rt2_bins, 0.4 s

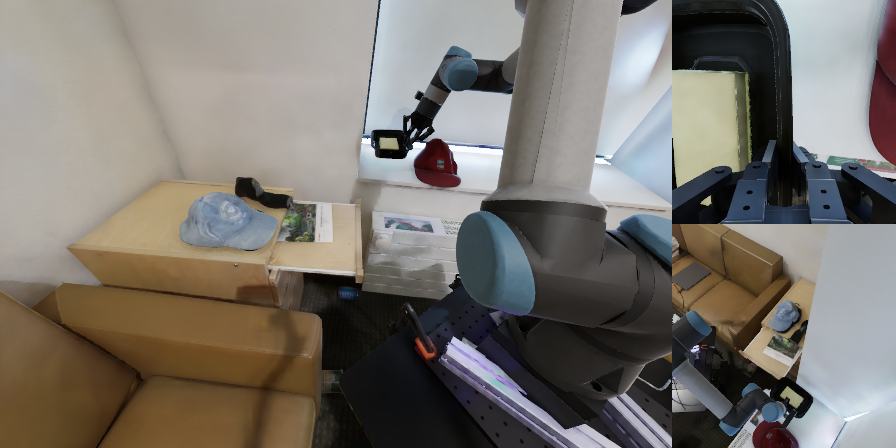R 653 -326 188, 20 23 -95, -61 -73 -30, 9. Camera 73 411 500, 62 -45 -64, -55 -83 5

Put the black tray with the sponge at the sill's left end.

0 166 100 89 126 130 128 255
